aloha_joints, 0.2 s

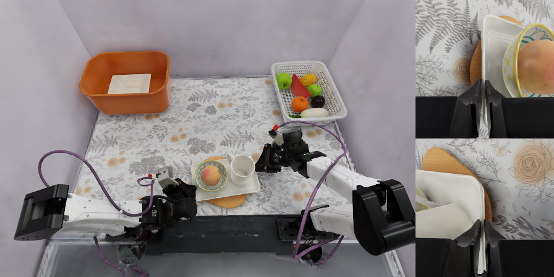R joints 15 72 28 -10 -30 27, 220 -145 53, 35 61 -71, 10 -78 -62, 4. L joints -82 60 15 -8 -52 -89, 145 99 52, 84 -24 -48, 11 -80 59, 5. Camera -128 24 852, 52 2 -86, 0 -100 -2
[-1.426, 1.040, 0.253, -0.144, -0.916, -1.557, 0.05, 0.257, 1.256, 0.482, -0.179, -0.528, 0.465, 0.04]

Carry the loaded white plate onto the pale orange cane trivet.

[-1.441, 1.092, 0.224, -0.100, -0.952, -1.578, 0.00, 0.282, 1.285, 0.441, -0.090, -0.512, 0.472, 0.00]
